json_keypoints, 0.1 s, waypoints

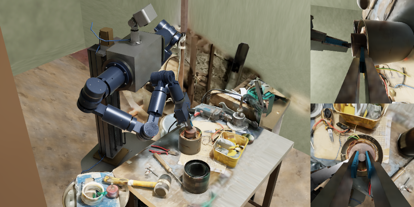R 436 -69 153, 37 10 -92, 27 -96 0, 14. L 402 -30 111, 64 -73 -23, -16 18 -97, 0. Base. Head 5 58. Camera 951 -1453 1295, -38 73 -56, 89 46 0
{"right": {"points": [391.1, -81.7, 263.6, 431.0, -53.2, 152.7, 440.2, -85.8, 152.8]}, "left": {"points": [325.3, 58.1, 138.7, 400.6, -27.9, 100.8, 403.8, -31.4, 120.3]}, "base": [0.0, 0.0, 0.000], "head": [0.085, 1.011]}

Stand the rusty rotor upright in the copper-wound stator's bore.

{"right": {"points": [389.9, -81.3, 259.2, 432.3, -58.9, 148.7, 437.8, -78.1, 148.7]}, "left": {"points": [325.6, 57.9, 140.1, 400.4, -27.8, 100.5, 403.8, -31.7, 120.7]}, "base": [-0.3, 0.1, 0.000], "head": [0.083, 1.006]}
